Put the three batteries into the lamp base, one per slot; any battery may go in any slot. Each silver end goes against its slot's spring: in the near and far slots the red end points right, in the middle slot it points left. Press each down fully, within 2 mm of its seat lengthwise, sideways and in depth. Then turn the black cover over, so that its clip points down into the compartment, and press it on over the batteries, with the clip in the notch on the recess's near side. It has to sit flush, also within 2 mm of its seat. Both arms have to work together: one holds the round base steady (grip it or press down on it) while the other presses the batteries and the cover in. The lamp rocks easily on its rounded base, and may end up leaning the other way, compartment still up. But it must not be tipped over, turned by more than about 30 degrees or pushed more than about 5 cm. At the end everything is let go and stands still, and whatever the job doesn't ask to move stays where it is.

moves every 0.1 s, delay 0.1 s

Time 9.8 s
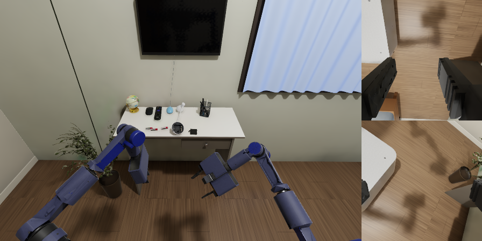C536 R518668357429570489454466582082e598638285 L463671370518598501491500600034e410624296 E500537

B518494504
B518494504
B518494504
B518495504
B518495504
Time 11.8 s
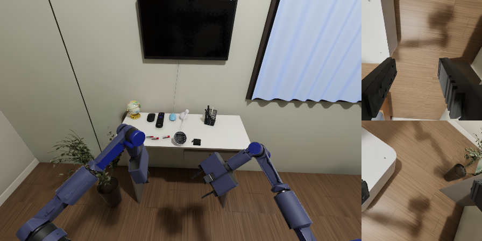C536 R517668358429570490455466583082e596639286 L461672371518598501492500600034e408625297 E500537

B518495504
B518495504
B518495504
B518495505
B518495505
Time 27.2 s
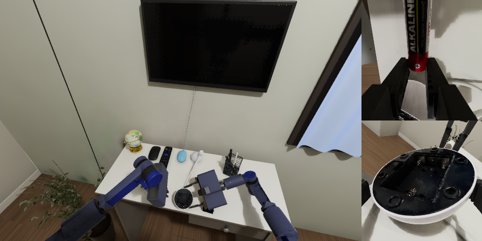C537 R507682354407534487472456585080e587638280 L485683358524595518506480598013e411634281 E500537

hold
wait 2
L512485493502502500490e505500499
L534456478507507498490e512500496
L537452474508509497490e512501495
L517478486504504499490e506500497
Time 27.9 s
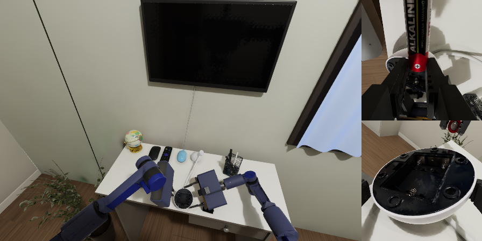C537 R507682354407534487472456585080e587638280 L494671352528593523513473595013e413634280 E500537

L502496497
hold
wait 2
L513510494502503499490e501504493
L536528480507508497490e504511479
L539530475508508497490e505513475
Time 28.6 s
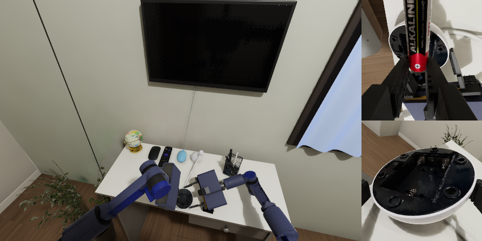C537 R507682354407534487472456585080e587638280 L501671348531591527517467593013e415635278 E500537

L519515486503504498490e502506487
L503503497
hold
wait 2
L504504502500500501490
L507508505500500502490
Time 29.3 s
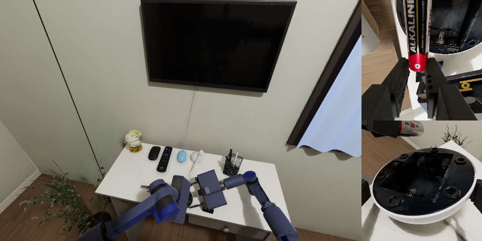C537 R507682354407534487472456585080e587638280 L508677343534589529521463590013e417638272 E500537

L509509506500499502490
L508506505
L505506505500500502490
L502509506500499503490
L496508505501498503490
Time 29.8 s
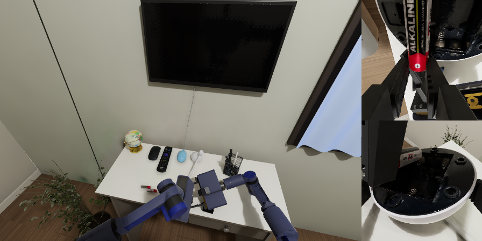C537 R507682354407534487472456585080e587638280 L512682346530591529522464591013e420635274 E500537

L491507503501499503490
L491505504500499502490
L492502506500498502490
L494501504
L497501501
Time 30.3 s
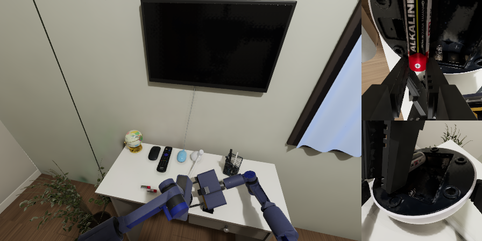C537 R507682355407535488472455585080e587638280 L509683348527591530521464591013e421635276 E500537

L499501500500500501514
L499501501500500501508
L498501500
hold
hold
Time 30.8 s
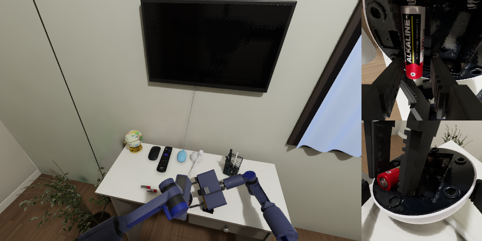C537 R507682354407535487472456585080e587638279 L508684349525592531521464591021e421635276 E500537

hold
hold
L504496498498498499507
L508492495495497499507
L507494495496498500500
L507494496494496500500
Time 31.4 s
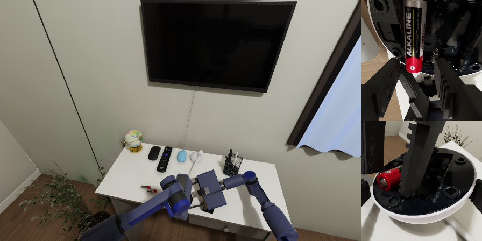C537 R507682354407535486471456585079e587638279 L510683347525593527518468593027e423633276 E500537

L506493495491494500500
L505494497495497499473
L502497500499499499473
L501499501500500500487
hold
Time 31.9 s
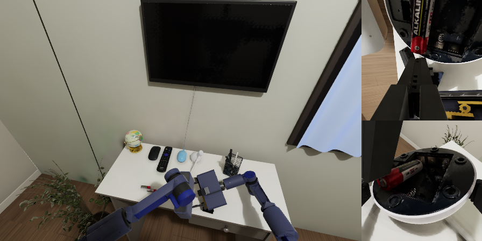C537 R507682354407535486471456585079e587638279 L511681346524595520513476596000e427631278 E500537

hold
hold
L495502503
L491505506
L491506506
L492505505
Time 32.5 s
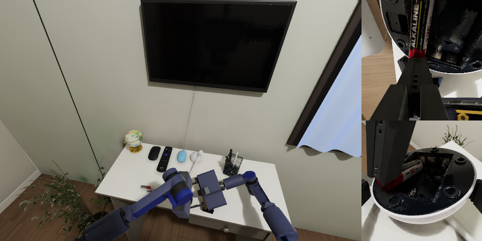C537 R507682354407535487471456585079e587638279 L510682347524595520513476596000e426631278 E500537

L493504505
L494504504
L494505504
L494505505
L495504504
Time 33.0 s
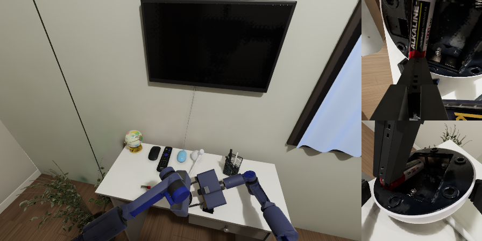C537 R507682355407535488472455585079e587638280 L509682349526594520513476596000e424632279 E500537

L500500500500500500500 B500500500
L500500500500500500500
R500501499500500500494 L494507502
R500501500500500500494 L497503501
R500501500500500500495 L498495498499500502514
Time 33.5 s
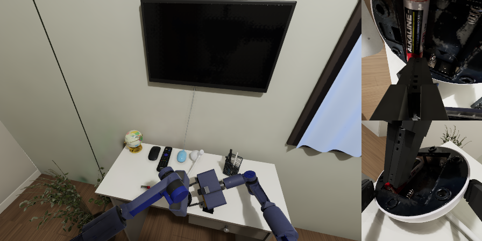C537 R507681355407534487472456585072e587638280 L507683349525595520513476596000e424631279 E500537

R500501500500500500505 L497490495499500504507
L498487495499500504500
L499491497
L499491498498499506505
L498489498497498510505
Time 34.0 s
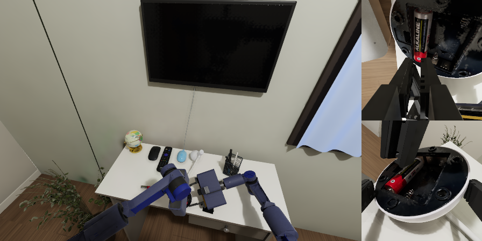C537 R507681354407534487472456585072e587638280 L505679347518597518514480597007e426629281 E500537

L500486498498499509500
L499486498497500509508
L499486498497499509508
L500485498497499509500
L500490499498500506500e508484512
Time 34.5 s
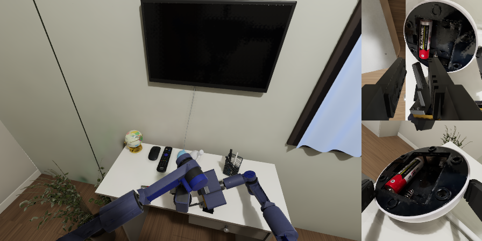C537 R507681354407534487472456585072e587638280 L504672346500599512515488598018e435620287 E500537

L500490499499499506508e507484512
L498488499498499509508
L499486498497500509500
L500490499498500506500
L501490499498499506507
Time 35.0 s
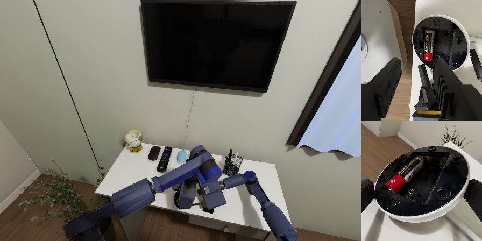C537 R507681354407534487472456585072e587638280 L504667345486599507515495599025e443610292 E500537

L499488497498499508507
L500485497498499509500e517473507
L500492499498499505500e510481506
L500496502
hold
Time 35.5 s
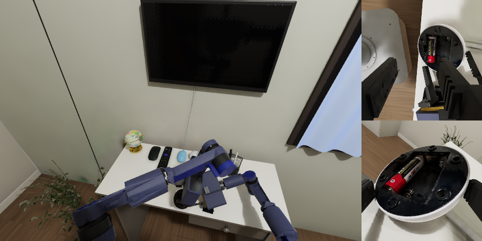C537 R507681354407534487472456585072e587638280 L504661344475597503513500599032e450601294 E500537

hold
hold
R500500500500500500514 L502506500502501497493
R500500500500500500511 L504512500504502493493
R499500500500500500505 L503515499505501492500
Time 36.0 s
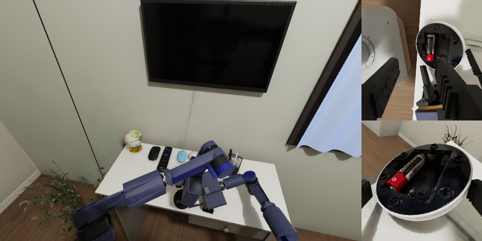C537 R507682354407534487472456585079e587638280 L504663344478597506515498599028e448603294 E500537

R500499500 L500510499503500496500
L501510499502501496490
L504511499504501493490
L503511498504501493495e482516498
L502510499503501495500e485512499
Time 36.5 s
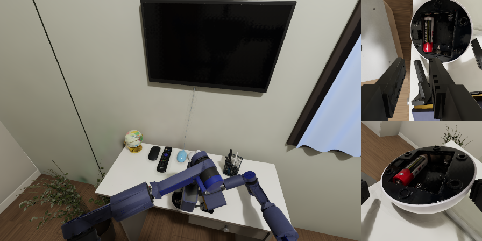C537 R507682354407534487471456585081e587638279 L506668344490599514516488598019e439613292 E500537

L501509500503501495491
L502508499503501495492
L502508499502500496500
L502507499502500496500
L502506499502501497500
